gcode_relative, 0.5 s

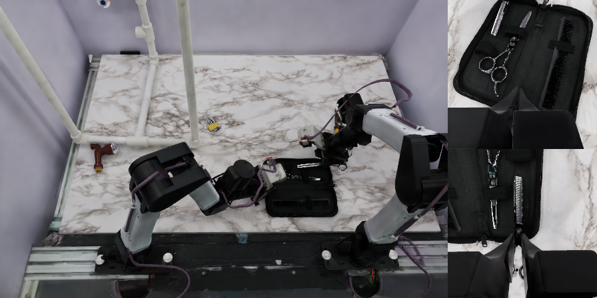R 276 -247 50, 1 42 -91, 100 -3 -1, 11. L 204 -91 21, 30 -87 -38, -95 -33 -1, 0. Camera -193 82 942, 50 -2 -86, -2 -100 1

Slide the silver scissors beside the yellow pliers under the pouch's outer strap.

T1 G91 G1 X0.0 Y4.8 Z-7.8 A-0.9 B-0.1 C-0.4 S4.2
T2 G91 G1 X-0.1 Y-0.7 Z1.5 A-0.4 B0.2 C0.3 S0.0
